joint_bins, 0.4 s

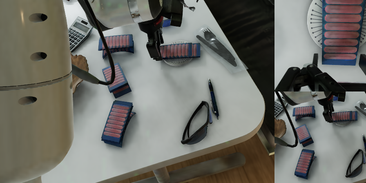R joints -11 39 13 -110 -14 149 -83, 621 12 23, 1 -2 -100, -100 -6 -1, 70. Camera -17 -219 717, 54 31 -78, 18 -95 -25

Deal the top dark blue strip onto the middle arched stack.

131 128 125 128 131 129 127 201
